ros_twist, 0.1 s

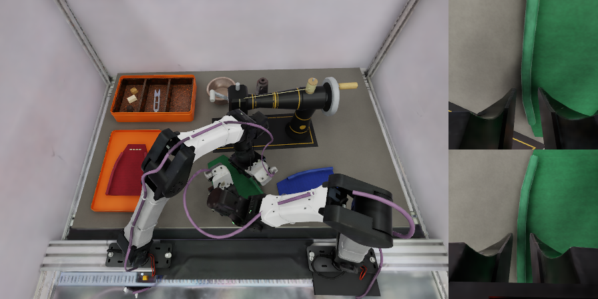R 182 57 29, 65 40 -65, 53 -85 0, 22. L 284 -20 26, -27 -22 -94, -65 76 1, 27. Camera -100 10 858, 49 4 -87, 2 -100 -4

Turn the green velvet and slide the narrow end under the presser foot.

right_twist: {linear: {x: -0.005, y: -0.007, z: 0.044}, angular: {x: -0.02, y: 0.04, z: 0.00}}
right_gripper: {position: 0.028}
left_twist: {linear: {x: 0.024, y: 0.042, z: 0.091}, angular: {x: 0.28, y: -0.15, z: 0.79}}
left_gripper: {position: 0.028}
